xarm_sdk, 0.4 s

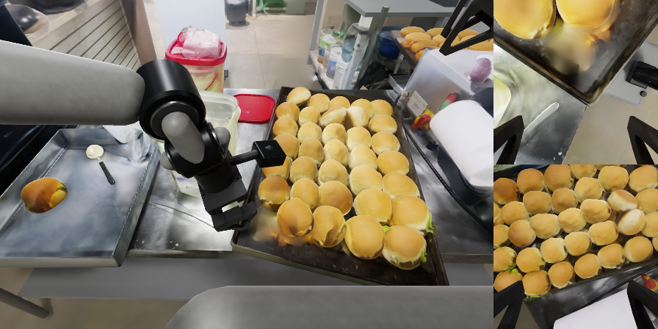R 523 -293 348, 21 36 -91, 87 -50 0, 89. L 324 85 130, 10 -25 -96, -94 -34 -1, 89. Base. Camera 65 61 500, 70 0 -71, 0 -100 0
right.set_servo_cartesian([522.9, -293.4, 347.8, 179.7, -24.8, 60.1])
right.set_gripper_position(843)
left.set_servo_cartesian([323.8, 85.4, 130.4, -179.4, -15.7, -70.1])
left.set_gripper_position(842)
base.move(0.0, 0.0, 0.0)

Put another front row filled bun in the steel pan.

right.set_servo_cartesian([522.7, -293.2, 347.8, 179.6, -24.8, 60.1])
left.set_servo_cartesian([338.6, 33.3, 126.3, -180.0, -15.1, -72.0])
left.set_gripper_position(850)
